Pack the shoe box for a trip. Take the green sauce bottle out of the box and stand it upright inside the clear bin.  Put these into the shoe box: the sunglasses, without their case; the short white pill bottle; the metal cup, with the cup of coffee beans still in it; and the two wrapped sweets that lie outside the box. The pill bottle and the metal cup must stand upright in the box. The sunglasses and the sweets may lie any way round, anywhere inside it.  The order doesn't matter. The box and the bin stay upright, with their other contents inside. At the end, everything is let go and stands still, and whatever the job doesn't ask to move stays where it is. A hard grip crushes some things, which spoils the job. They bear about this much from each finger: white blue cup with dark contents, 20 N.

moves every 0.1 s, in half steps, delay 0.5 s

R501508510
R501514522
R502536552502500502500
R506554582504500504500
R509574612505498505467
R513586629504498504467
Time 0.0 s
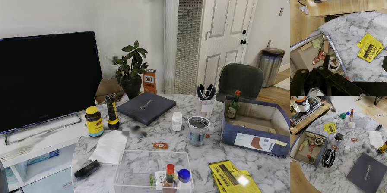C528 R622534374514598488421504439088e675465280

R514594639504496504470
R515594643504496502480
R513592645504496502490
R512586650504496502500
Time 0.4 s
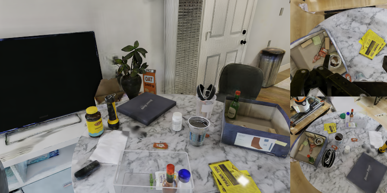C528 R622538380512599489420503439087e673463284

R510584652504496504500
R508584652504496504500
R504586653505498505500
R502588653503498506500
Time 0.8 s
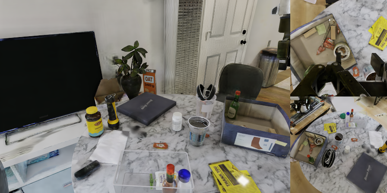C528 R623553398508599492420502440055e665459297

R502588655503498506500
R502590657505496505500
R505590659505496505500
R505592659505496505500
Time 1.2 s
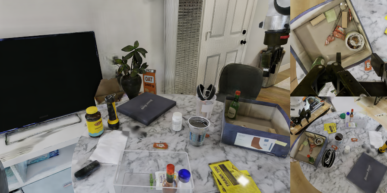C528 R625566418507600495421502439055e656459314

R504586651505496505500
R503580643505496505500
R497562615505496505500
R495544591504496504500
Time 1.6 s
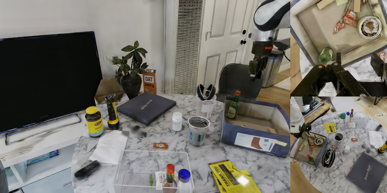C528 R626580437504600497421501439055e645464332

R491522561
R491506539
R489496525
R492494517
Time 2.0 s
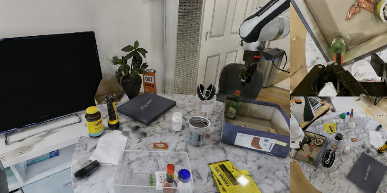C528 R628592455502600498421500439055e638473349

R493494513
R495496511
R497498510
R497500506
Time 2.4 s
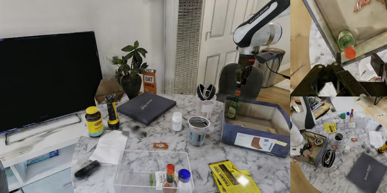C528 R628597463502600499421501439055e636479356

R498500504
hold
hold
hold
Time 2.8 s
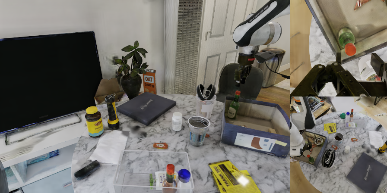C528 R627597464501600500421501438055e636479356

hold
hold
R502508498
R502518498
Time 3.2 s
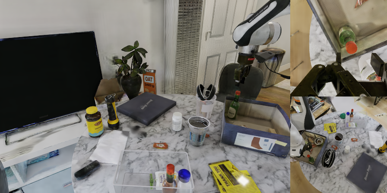C528 R627597465500600500422500438055e636480357

R502540500
R502560502
R502570504
R503574506
R503562506
R503548506
R501526506
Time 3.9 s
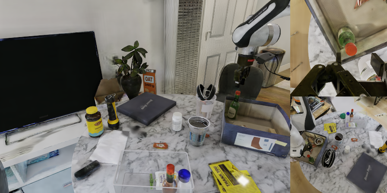C528 R627599465500600499422499438055e635481358

R501510506
R499500506
R499496506
R499496506504502502460
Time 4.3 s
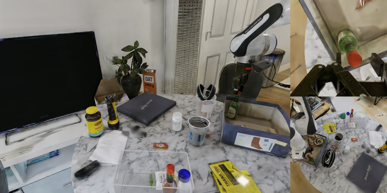C528 R627610464500600498422499438055e634485362

R500498504504502502460
R500498502502500502460
R500500500500500500460
R500500498500500500470
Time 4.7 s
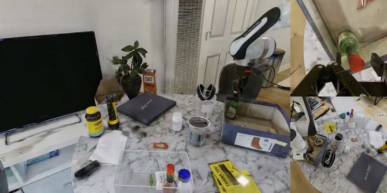C528 R627612464501600498422499438055e634486363

R500500498500500500476
R500500498500500500476
R500500498500500500476
hold
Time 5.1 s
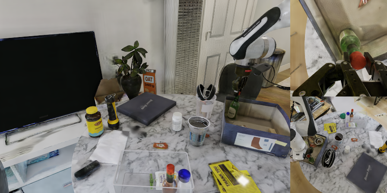C528 R627612466500600500421500438028e634486363

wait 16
R502486498
R502474498
R502436498
R500398498
R502354498
R505326495
R505312493
R503312492
R486336480497504494490
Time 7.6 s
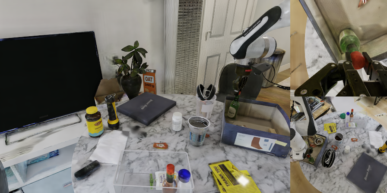C528 R627610466499600500421500438025e635485362

R470360469497504494490
R442398448497504492490
R419426431497504492490
R401456413497506492490
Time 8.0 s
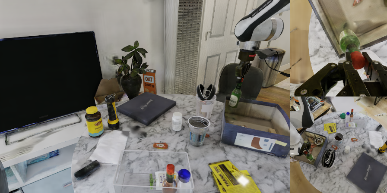C528 R626589465497600501423498437025e638477355

R392474400497506492490
R391482392499506494490
R393484394501506494490
R395484398504506496490
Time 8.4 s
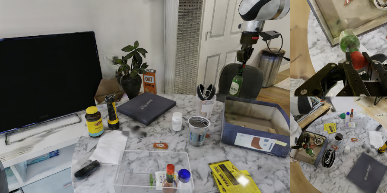C528 R620570461497600501423498436025e640471346

R396482402504506496490
R396482406505506495490
R395482410505506495490
R393484412506506497490
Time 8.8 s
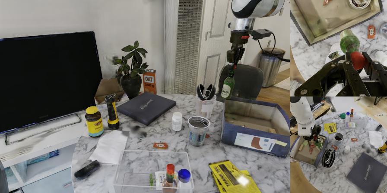C528 R601568446498600498423497436025e638467338

R393484412506506497490
R391484414506506497490
R391484416506506497490
R389484416506506497490
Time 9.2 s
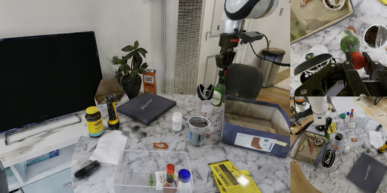C528 R583568430499600497423497436025e638464331

R388484419506506497490
R386486421506506497490
R384486423506506497490
R381488427506506497490
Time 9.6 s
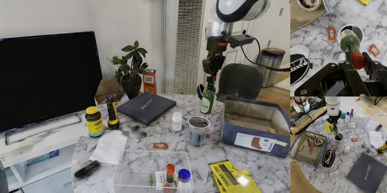C528 R564569414499600497423497436025e636463327

R373490432506506497490
R367492435506506497490
R365492435505506495490
R363494434505506495490
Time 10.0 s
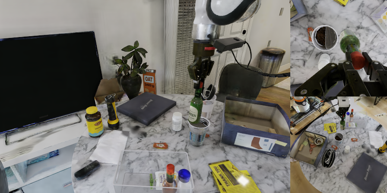C528 R547569397498600497423497436025e633463324

R363494434504508496490
R363492432503508494490
R365492431503508494490
R365494431503506494490
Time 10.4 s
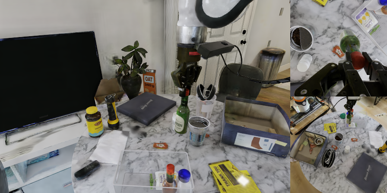C528 R530569382498600498423497436025e628465323

R363500432503506494490
R379514444503506494490
R394528456503508494490
R425536483505508493490
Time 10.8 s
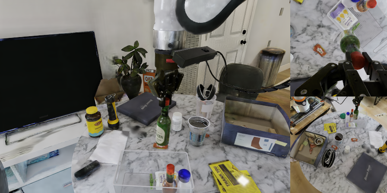C528 R511569367497600498423497436025e619469323

R452536502505508491490
R472520515505508493490
R482504522505506493490
R486492522505506495490
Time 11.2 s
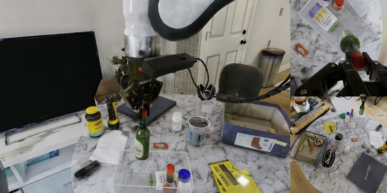C528 R493571353497600498424496436025e609475323

R490486519505506495490
R492486519505506495490
R494488519505506495490
R492490517505506495490
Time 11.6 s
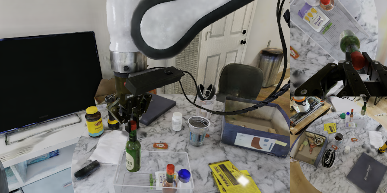C528 R487578349498600497423497436025e602480324

R491492511
R491494505
R494496501
hold
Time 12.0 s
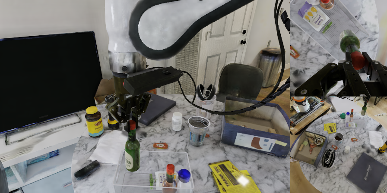C528 R486577350499600498423498437025e601481324

hold
hold
hold
hold
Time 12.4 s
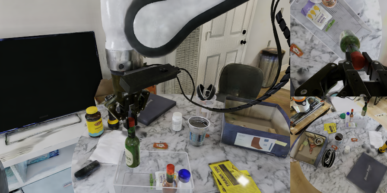C528 R486576352500600500421500438025e600482324

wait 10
R502512498
R504524498
R502556498
R498584498
R492612501
R490628503
R489632505
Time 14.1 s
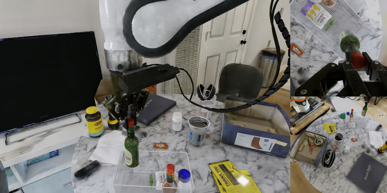C528 R485577352501600500421501439025e599483324

R489626505
R486598504
R484574504
R484550504501502506490
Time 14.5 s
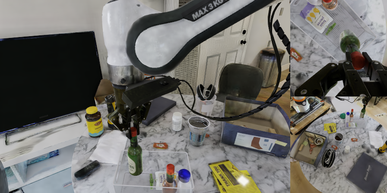C528 R487587351502600500422502438025e598485325

R484538504501502506490
R484528504503502506490
R486524504
R486520504
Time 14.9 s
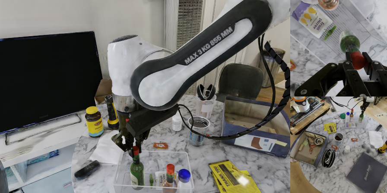C528 R488605351503600499422502438025e593490327

R488516503
R488512503
R488510503
R488510501500502504531
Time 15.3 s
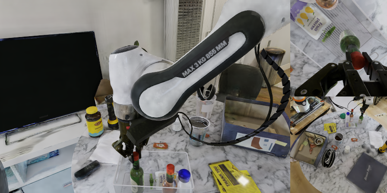C528 R487610351502600499422501438025e592492327

R488510501500502504531
R490510501500502504530
R494510501500502502521
R498510500500502500511
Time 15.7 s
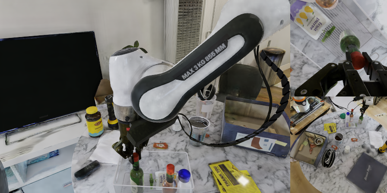C528 R487611351502600499422501437025e592493327

R500510500
R500506500
hold
hold
